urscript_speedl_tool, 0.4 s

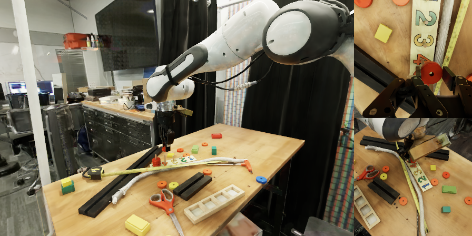R -59 311 735, -2 100 -1, 38 0 -92, 35. Camera 406, -1 24 97, 100 4 0

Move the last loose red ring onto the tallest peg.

speedl(in_tool([-0.057, -0.002, 0.003, 0.00, 0.00, 0.00]), a=5)
rq_move(206)
